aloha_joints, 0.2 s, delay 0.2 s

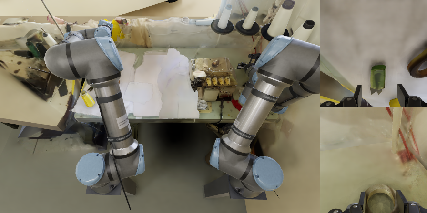R joints 63 -47 121 -217 -76 -10, 685 -455 34, 81 -14 -57, -17 -99 -1, 48. L joints -74 -131 -78 -93 116 35, 563 470 46, -57 29 -77, -46 -89 1, 54. Camera -123 50 939, 48 3 -88, 3 -100 -2
[-1.297, -2.282, -1.362, -1.620, 2.024, 0.619, 0.62, 1.103, -0.827, 2.112, -3.792, -1.326, -0.177, 0.55]

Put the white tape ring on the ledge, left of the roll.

[-1.297, -2.282, -1.362, -1.620, 2.024, 0.619, 0.61, 1.102, -0.840, 2.118, -3.782, -1.326, -0.179, 0.09]
